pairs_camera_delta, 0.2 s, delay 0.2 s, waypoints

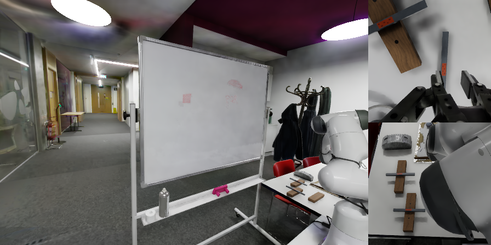R 1096 517 1015, -4 99 14, -9 -14 99, 32. Camera 665, 4 -99 -13

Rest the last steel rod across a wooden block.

position x=+1 y=+0 z=-2 rotation rx=-0.1 ry=+0.3 rz=+0.0 grip=-1
